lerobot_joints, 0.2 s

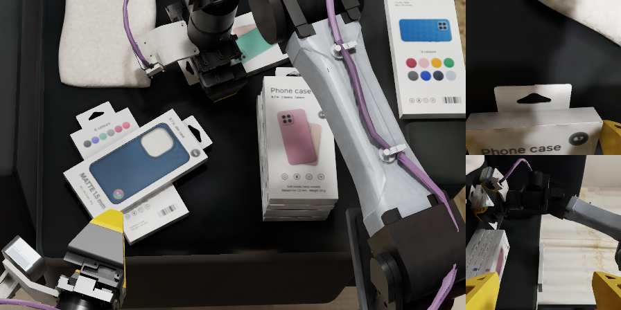R joints 131 181 117 63 63 -90, -277 334 223, 38 93 -1, -1 2 100, 67. L joints 108 175 111 -22 0 -92, -140 647 18, -2 6 -100, -34 94 7, 87. Camera -276 10 1229, 13 37 -92, 99 -9 10
{"right_j1.pos": 131.0, "right_j2.pos": 181.4, "right_j3.pos": 117.1, "right_j4.pos": 63.1, "right_j5.pos": 63.0, "right_j6.pos": -89.8, "right_grip.pos": 72, "left_j1.pos": 107.7, "left_j2.pos": 175.0, "left_j3.pos": 110.6, "left_j4.pos": -21.8, "left_j5.pos": -0.2, "left_j6.pos": -92.1, "left_grip.pos": 94}

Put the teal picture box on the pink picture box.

{"right_j1.pos": 131.0, "right_j2.pos": 181.4, "right_j3.pos": 117.1, "right_j4.pos": 63.1, "right_j5.pos": 63.0, "right_j6.pos": -89.8, "right_grip.pos": 72, "left_j1.pos": 107.7, "left_j2.pos": 175.7, "left_j3.pos": 112.2, "left_j4.pos": -22.3, "left_j5.pos": 0.0, "left_j6.pos": -92.1, "left_grip.pos": 86}
